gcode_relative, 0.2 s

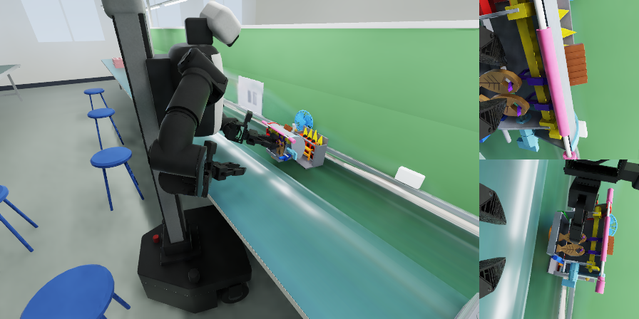R 155 -126 99, 86 41 -29, 45 -89 7, 40. L 390 11 121, 92 -30 -27, -31 -95 0, 39. Camera -78 -940 647, 23 83 -51, 96 -27 0

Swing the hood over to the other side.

T1 G91 G1 X0.0 Y0.0 Z0.0 A0.0 B0.0 C0.0 S40.9
T2 G91 G1 X0.0 Y0.1 Z0.2 A0.0 B0.0 C0.0 S47.7
